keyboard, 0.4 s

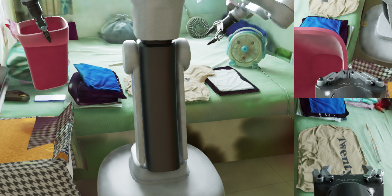R 324 400 1633, -60 71 37, 5 -43 90, 79. L -408 318 1280, 19 93 31, 43 20 -88, 4. Camera 1149, 0 42 91, 100 0 0

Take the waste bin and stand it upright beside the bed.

R> a18 r19 w1 i3 q10 l5 x7 L> d17 r3 w41 i3 e16 j1 x4
